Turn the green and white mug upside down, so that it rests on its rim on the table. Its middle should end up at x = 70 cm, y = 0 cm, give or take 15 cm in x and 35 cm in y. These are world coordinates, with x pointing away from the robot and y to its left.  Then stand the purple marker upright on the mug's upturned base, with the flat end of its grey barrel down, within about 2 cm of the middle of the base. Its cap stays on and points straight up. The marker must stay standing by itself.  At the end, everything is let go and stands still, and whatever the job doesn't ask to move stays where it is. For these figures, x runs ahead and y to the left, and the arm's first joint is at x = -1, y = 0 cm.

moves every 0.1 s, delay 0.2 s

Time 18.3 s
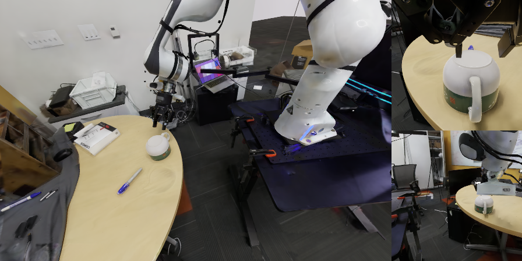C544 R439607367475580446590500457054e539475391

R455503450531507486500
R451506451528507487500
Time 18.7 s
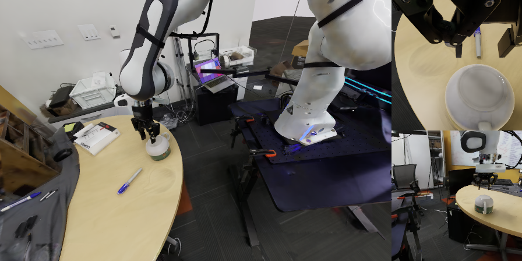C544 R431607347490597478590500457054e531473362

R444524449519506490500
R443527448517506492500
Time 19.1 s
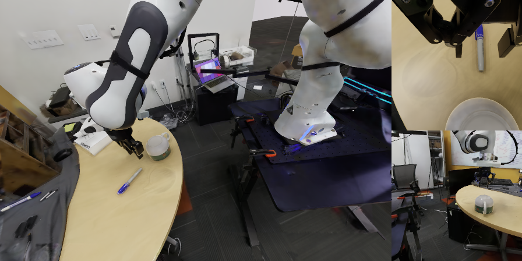C544 R422610330501600498589498454054e524485345

R462515474508504499500
R473508486506504500500
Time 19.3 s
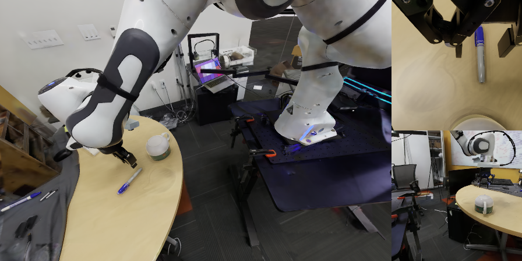C544 R416613323505600503588497453054e520495339

R481503495504504500500
R487499498504504500500
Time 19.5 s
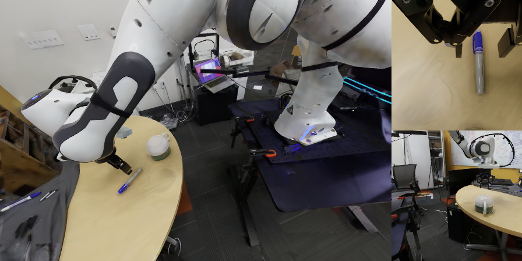C544 R412616319506600506588498452054e517503337

R490497498503503500500
R492496497503503500500
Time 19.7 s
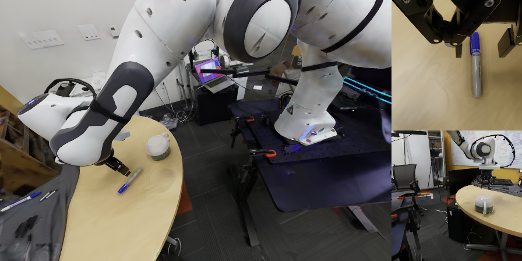C544 R411617319506600507588498452054e517507337

R491496495502502501500
R490493494502501502500
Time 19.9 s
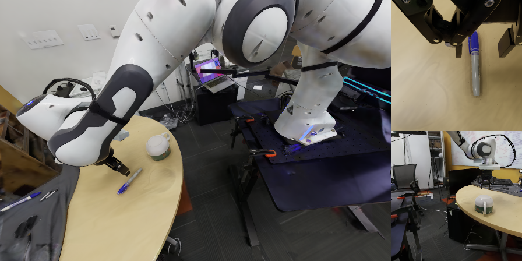C544 R411618319507599507587497451054e516509337

R491492495
R493492497
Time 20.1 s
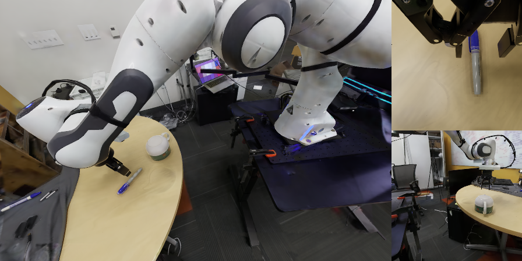C544 R410619319508599509586497450054e516511336

R496494500
R499497502
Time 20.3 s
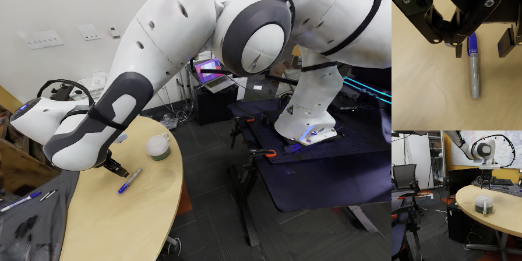C544 R409618318507599509586499450054e516512335

R501499502
R502501501
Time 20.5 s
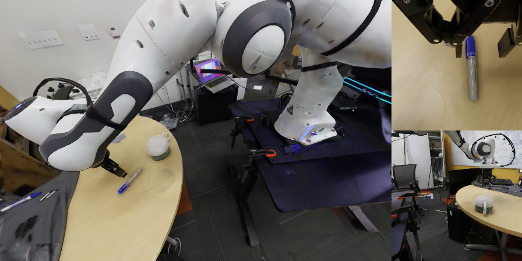C544 R408616317506599510586500450054e516512335

R502501500
R502501500
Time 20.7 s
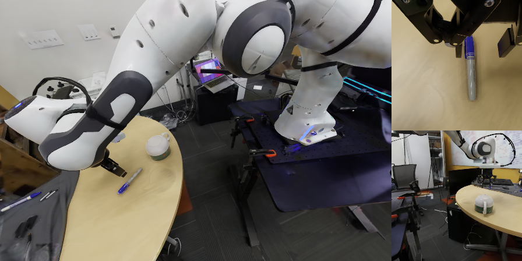C544 R408616318506599510586500450054e516513335

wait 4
R502511501499499500488
R503521502499499500488
R502534502499498501492
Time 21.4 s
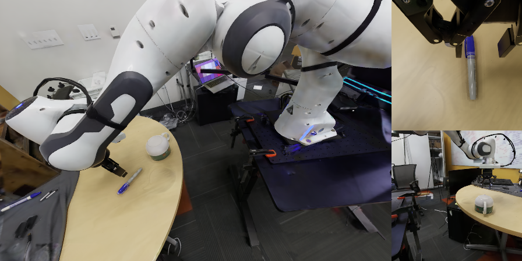C544 R408617318506599510586500450052e516513335

R500545502499497502500
R498546501498497502500
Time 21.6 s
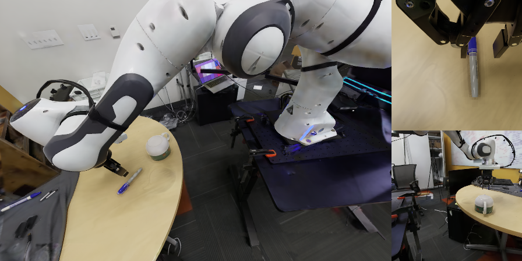C544 R410619319507599510586499449041e516513335

R497542500498497502500
R494535499498498503500
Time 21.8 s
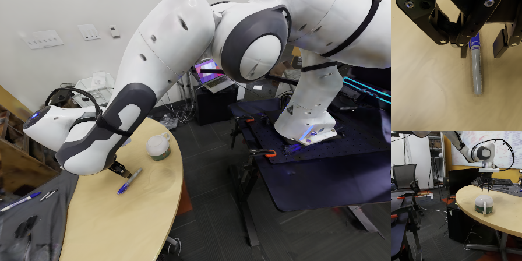C544 R411625319508599511587499450042e516516335

R491530498498498503500
R489519497498498503500
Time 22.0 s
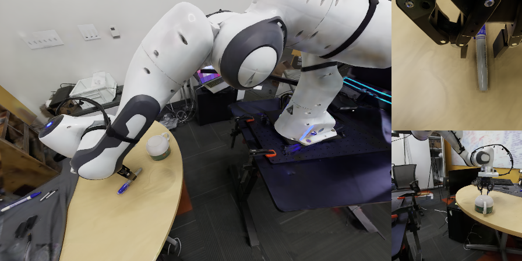C544 R412632320508599511587498450042e515519335

R488511496498498503500
R487505495497498504500
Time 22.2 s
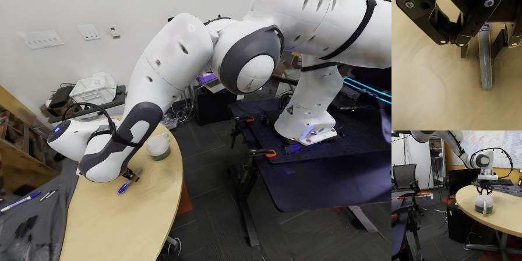C544 R413636321509599511587498451042e515522336

R488501495497499503500
R489500496497499503460
